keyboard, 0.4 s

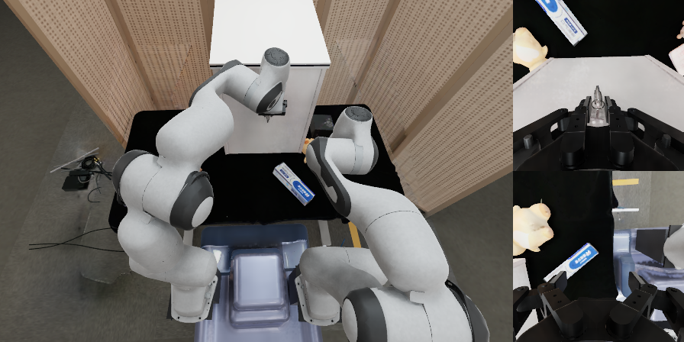R 278 823 472, 0 100 0, -2 0 -100, 85. L 62 752 712, -1 96 28, -100 0 -2, 19. Camera 1122, 2 86 51, 100 -2 0

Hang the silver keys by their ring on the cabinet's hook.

L> d1 f6 w1 x19
